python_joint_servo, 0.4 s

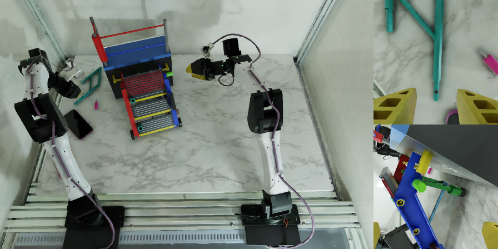R joints 12 147 130 -36 -69 10, 535 -38 149, 4 96 -28, 49 -26 -83, 92. L joints 24 139 127 -65 19 60, 503 462 75, 32 -22 -92, -62 -79 -3, 36. Camera -170 -5 946, 50 -1 -87, -1 -100 1
right.servo_j([0.217, 2.560, 2.277, -0.622, -1.204, 0.173])
right.gripper.move(0.092)
left.servo_j([0.424, 2.430, 2.223, -1.138, 0.333, 1.040])
left.gripper.move(0.036)

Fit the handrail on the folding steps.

right.gripper.move(0.093)
left.servo_j([0.424, 2.469, 2.259, -1.141, 0.382, 1.050])
